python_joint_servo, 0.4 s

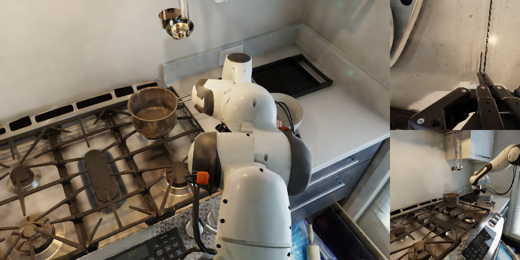R joints -8 58 4 -68 -3 127 -43, 756 -72 30, 0 0 -100, -63 78 0, 3. Camera -48 67 955, 67 -1 -74, -2 -100 0
arm.servo_j([-0.141, 1.016, 0.070, -1.183, -0.049, 2.221, -0.757])
arm.gripper.move(0.003)

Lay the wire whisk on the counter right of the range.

arm.servo_j([-0.139, 1.051, 0.080, -1.136, -0.046, 2.223, -0.797])
arm.gripper.move(0.000)
